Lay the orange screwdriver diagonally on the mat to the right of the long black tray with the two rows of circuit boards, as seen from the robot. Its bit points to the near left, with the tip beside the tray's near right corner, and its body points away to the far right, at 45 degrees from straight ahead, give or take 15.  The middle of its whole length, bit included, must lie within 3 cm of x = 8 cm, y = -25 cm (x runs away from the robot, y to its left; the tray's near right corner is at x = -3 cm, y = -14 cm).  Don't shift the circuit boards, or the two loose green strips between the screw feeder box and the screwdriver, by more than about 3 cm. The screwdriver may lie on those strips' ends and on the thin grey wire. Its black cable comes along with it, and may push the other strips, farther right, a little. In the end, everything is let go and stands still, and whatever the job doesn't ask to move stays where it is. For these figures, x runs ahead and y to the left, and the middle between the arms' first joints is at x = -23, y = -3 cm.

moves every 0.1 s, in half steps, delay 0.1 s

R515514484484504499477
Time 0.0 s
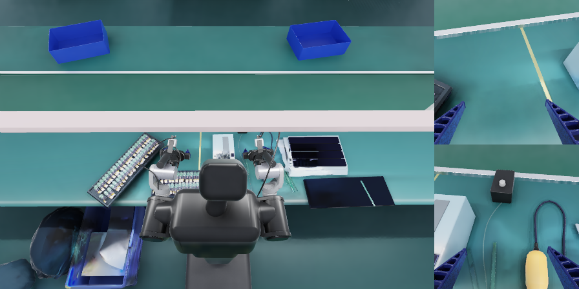C561 R556793407488557581599499516104e567790302 L447795407512557581599500485104e436791299

R531526468468508498477
R539524466466510497486e558480547
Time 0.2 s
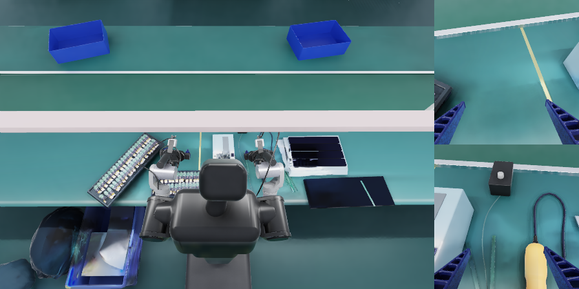C561 R559797403490567574599501513083e570789306 L447795407512557581599500485104e436791299

R539526466466508497500e568474542
R536528466467506495500
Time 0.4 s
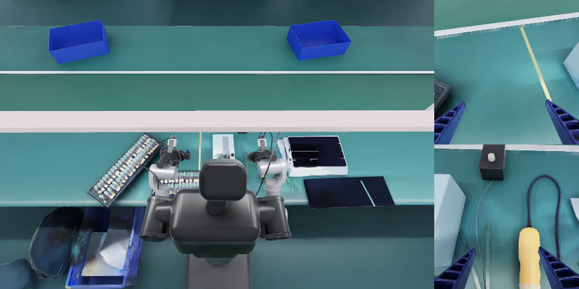C561 R563800399493576565600501509081e575787310 L447795407512557581599500485104e436791299

R532522473473506497500
R526516479478506497500e591454521
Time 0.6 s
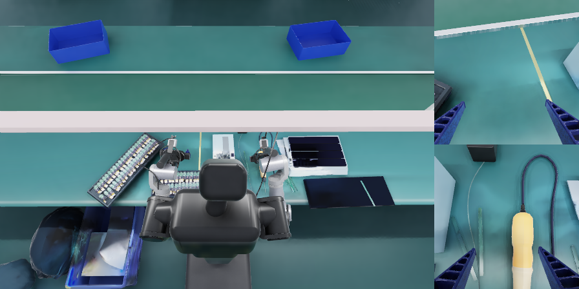C561 R566802396495582557600502507081e582783313 L447795407512557581599500485104e436791299

R516510487488502497500e579460511
R511508490491500496500
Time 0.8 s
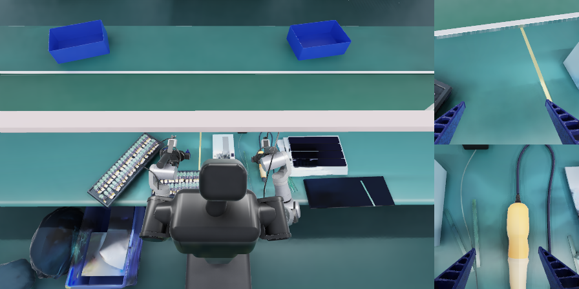C561 R568803395497585553600501505081e588780315 L447795407512557581599500485104e436791299

R510512488487502498500
R512510489488504500500e540470512
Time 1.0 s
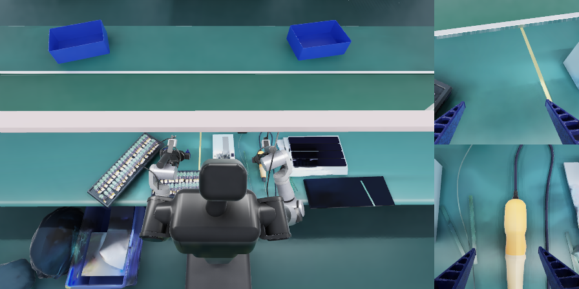C561 R569804393497587549600501504081e592777315 L447795407512557581599500485104e436791299

R511508490491502499500
R508506491492500497500
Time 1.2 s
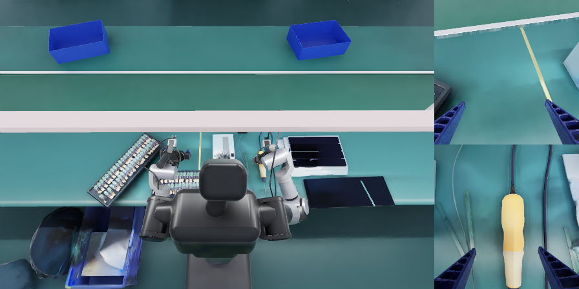C561 R571805392498589546600501503081e595775316 L447795407512557581599500485104e436791299

R507506493491502499500e528474509
R507506493493502500500e533470507
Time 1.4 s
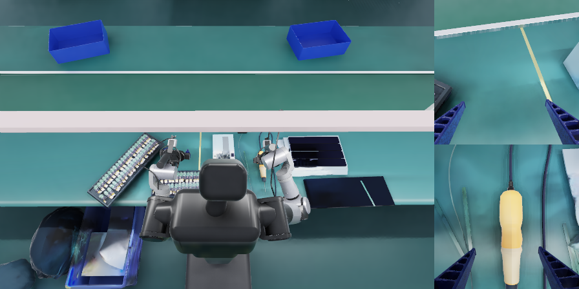C561 R571806391498590544600501502081e597773317 L447795407512557581599500485104e436791299

R509506494494500498500
R505504496
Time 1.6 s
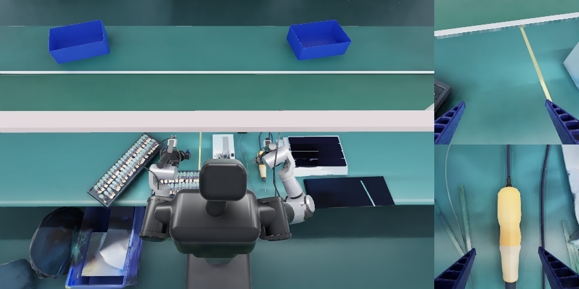C561 R572806391499591542600501502081e600771317 L447795407512557581599500485104e436791299

Re518482505
Re517482504
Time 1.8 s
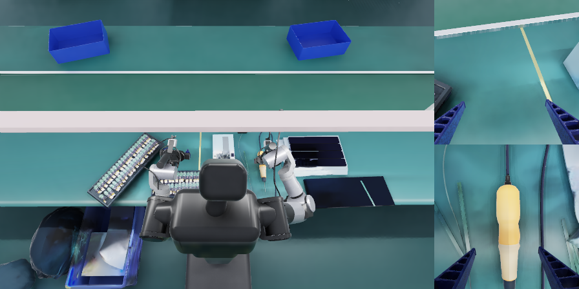C561 R572806391499591541600501502081e601770317 L447795407512557581599500485104e436791299

hold
hold
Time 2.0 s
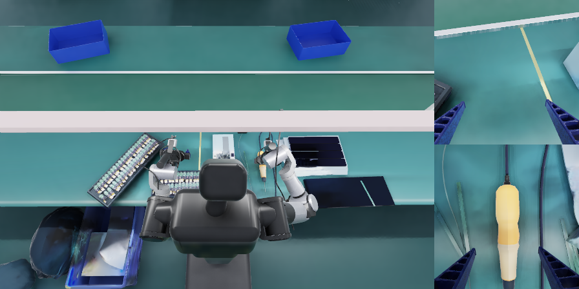C561 R572806391499591541600500502081e602769317 L447795407512557581599500485104e436791299

hold
R502528511498502499500
R504556524
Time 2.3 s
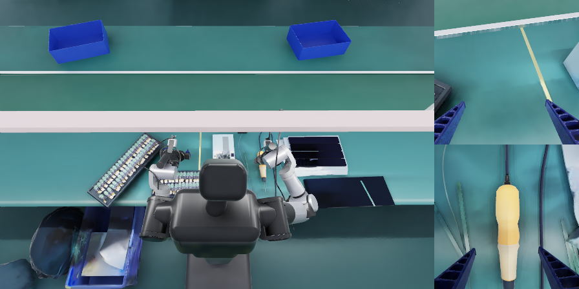C561 R573808392500591542600500501081e601769317 L447795407512557581599500485104e436791299

R502556518e510492495
R502558516e513490494
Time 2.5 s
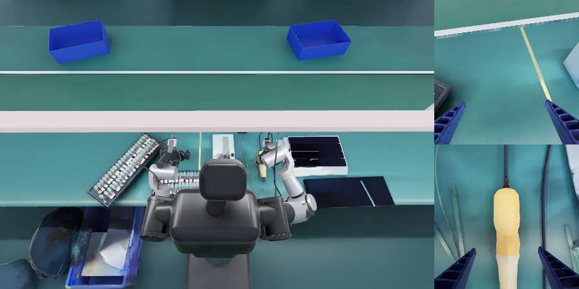C561 R572814395499591541600500501081e602769317 L447795407512557581599500485104e436791299

R505562518
R502544511
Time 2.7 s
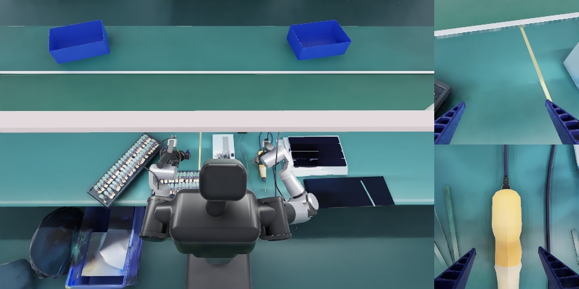C561 R573820397500591541600500501081e602769317 L447795407512557581599500485104e436791299

R500534507
R500532512
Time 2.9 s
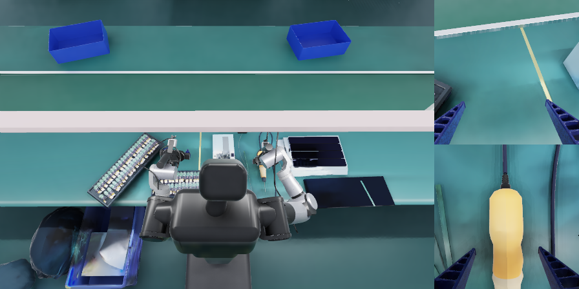C561 R573823398500591541600500501081e601770317 L447795407512557581599500485104e436791299

R499522504499502502460e502498501
R502506501500502500460e507494500
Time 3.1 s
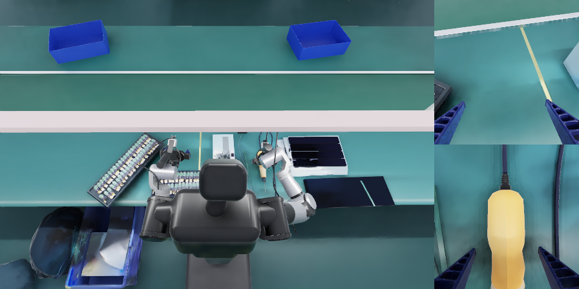C561 R573826398499591540600501501067e601770317 L447795407512557581599500485104e436791299

R502500501501500498460
R500500500500498500460
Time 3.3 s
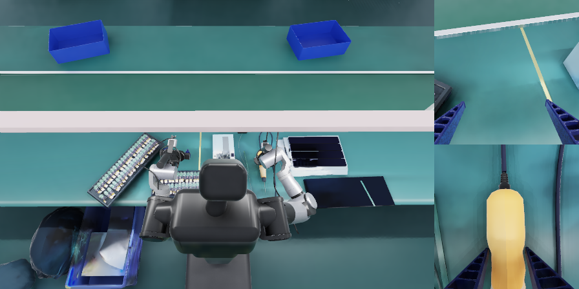C561 R573826398500591541600500501040e601770317 L447795407512557581599500485104e436791299

R502500501500500500461
R502500501500500500461
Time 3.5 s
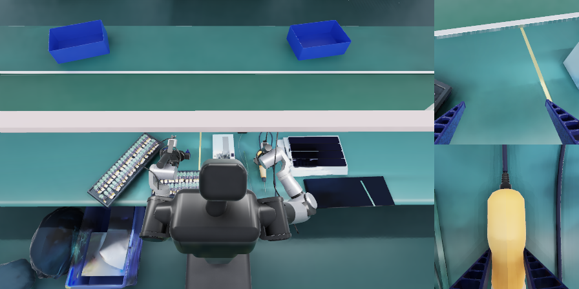C561 R573826398499591540600500501040e601770317 L447795407512557581599500485104e436791299

R502500501500500500461
R502464501
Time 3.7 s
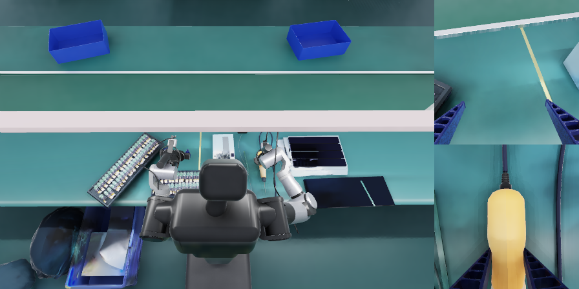C561 R573826398499591540600500501040e602769317 L447795407512557581599500485104e436791299

R502430501
R501440510
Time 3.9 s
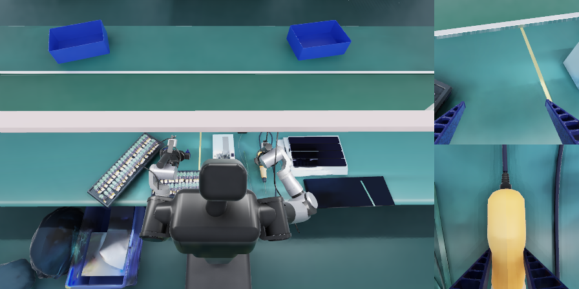C561 R573820397500592539600500501040e602768319 L447795407512557581599500485104e436791299

R499476509
hold
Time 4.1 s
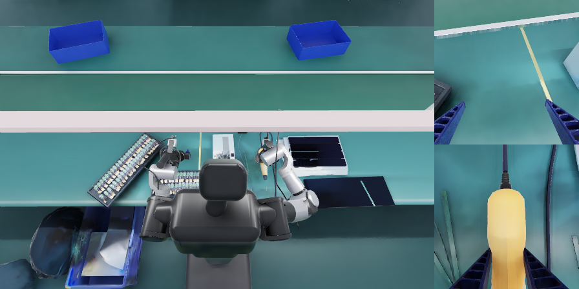C561 R573817398500592540600500501040e603767320 L447795407512557581599500485104e436791299

hold
hold
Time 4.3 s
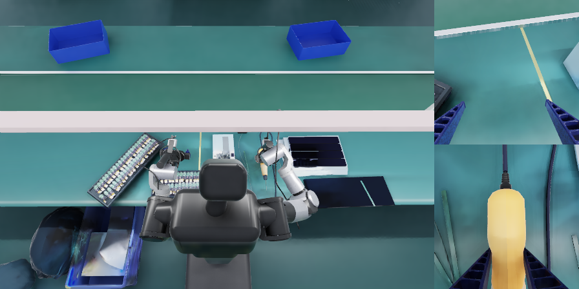C561 R573817398500592540600500501040e603767320 L447795407512557581599500485104e436791299

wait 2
R495498492502516501490
R492498480502530501490
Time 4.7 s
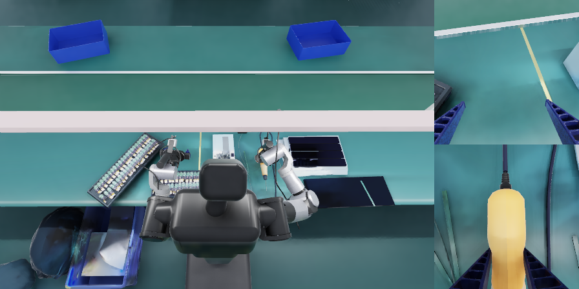C561 R573817398502591541600500495040e602768320 L447795407512557581599500485104e436791299

R484502473500532500490
R486504474498534499490e496498509
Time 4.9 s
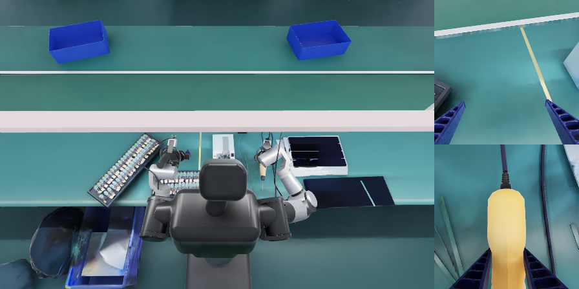C561 R572817395507591540598500483040e601769320 L447795407512557581599500485104e436791299

R485504476500534500490e501492513
R489502476501532498490
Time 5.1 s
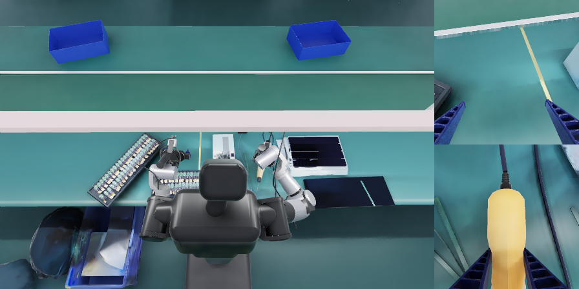C561 R571817393511591539596501472040e600769321 L447795407512557581599500485104e436791299

R489510473498532499490
R485514476500532500490
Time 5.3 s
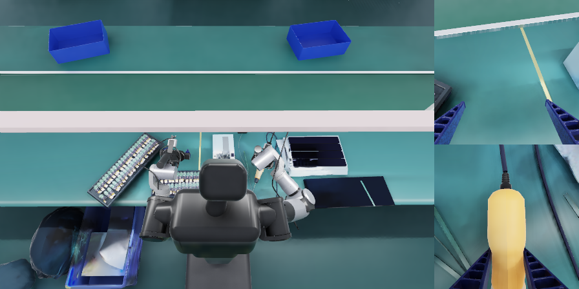C561 R570818390517591537591500458040e598770321 L447795407512557581599500485104e436791299

R486520474500534500490e494498513
R488520475500532500490e505486518
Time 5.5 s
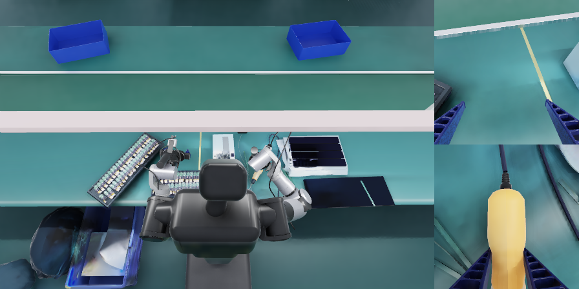C561 R568820387521591535584501446040e597771323 L447795407512557581599500485104e436791299

R495512485499518497490
R498512489498514499490
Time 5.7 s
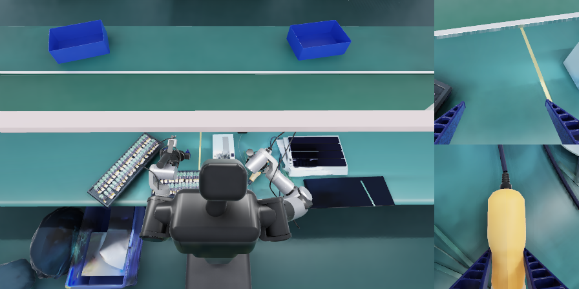C561 R568821386524591533580501439040e597770324 L447795407512557581599500485104e436791299

R496514488500516500490e506488513
R494514487498514499490e507484514
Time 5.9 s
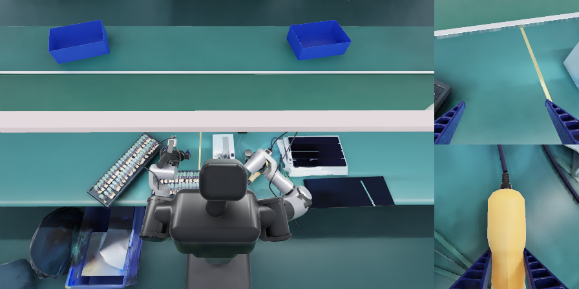C561 R567822385526591531575501434040e597769325 L447795407512557581599500485104e436791299

R498510492498510499490
R498510492498510499490
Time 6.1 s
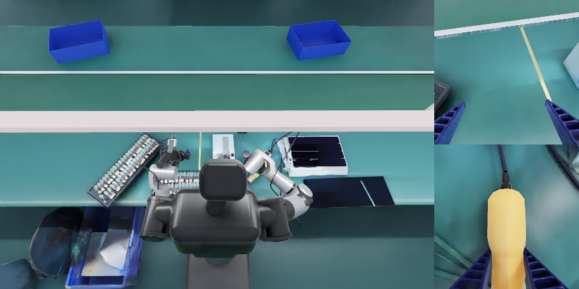C561 R567823384527591530573501431040e598768326 L447795407512557581599500485104e436791299

R500512493498506499490
R499512497e516478513
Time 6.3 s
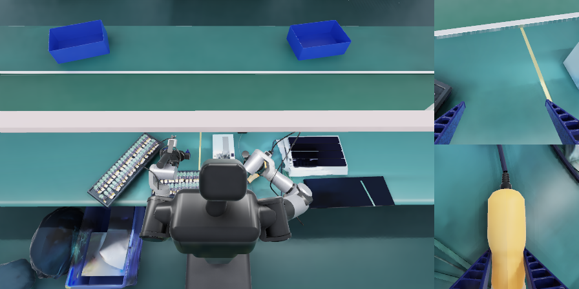C561 R567824383528591529571500430040e598767327 L447795407512557581599500485104e436791299

R500512500e521470516
R504508501
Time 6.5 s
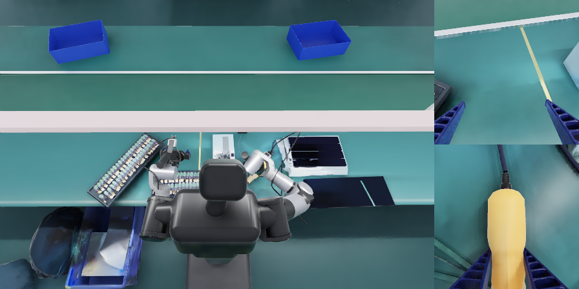C561 R566825383528592529571501429040e599765328 L447795407512557581599500485104e436791299

R501504498
hold
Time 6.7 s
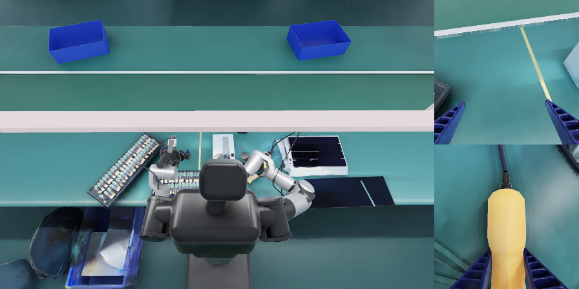C561 R566825383528592529571500430040e600764328 L447795407512557581599500485104e436791299

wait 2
R503502499501500498527
R503500499500500500527
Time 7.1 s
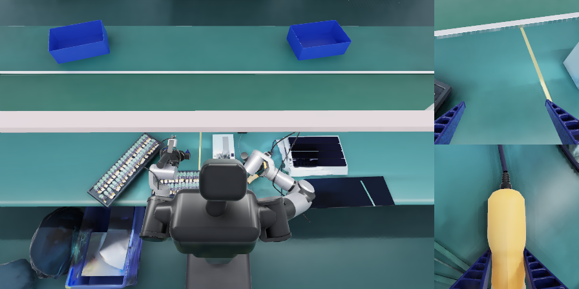C561 R566825383528591529571500430041e600764328 L447795407512557581599500485104e436791299

R501500498500500500524
R499502497500500500506
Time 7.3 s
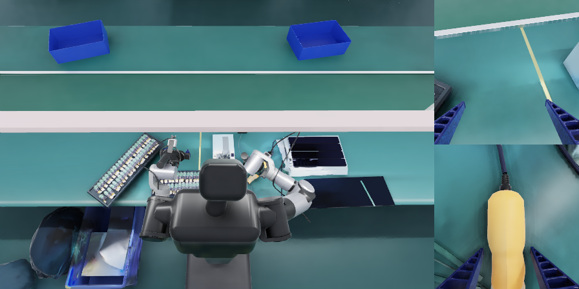C561 R567825383528591529571500430066e600764328 L447795407512557581599500485104e436791299

hold
R499504497
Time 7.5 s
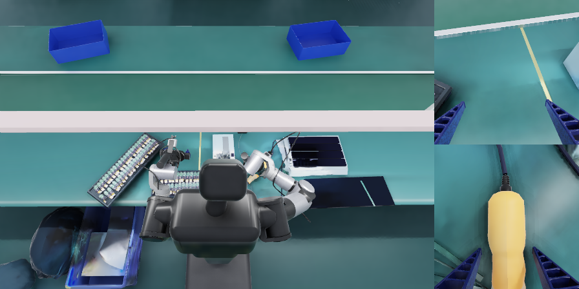C561 R567825383529591529571500430066e600764328 L447795407512557581599500485104e436791299

hold
R497468498
